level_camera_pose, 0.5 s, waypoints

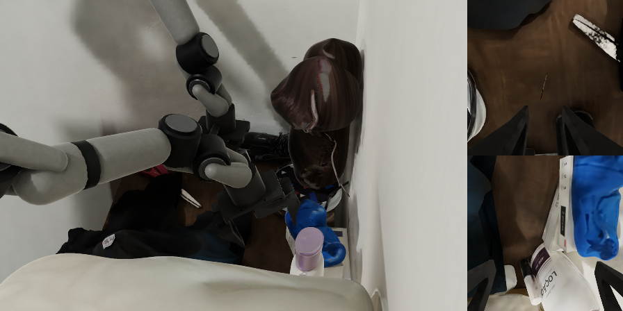R 56 795 880, 35 93 8, 91 -36 19, 89. L -21 869 1162, 4 100 -1, -96 4 28, 30. Camera 934, 0 59 81, 100 0 0
R514699470535593508591464519089 L495717540504600499404504528030

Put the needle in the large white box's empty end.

L496731541503600499405503530031
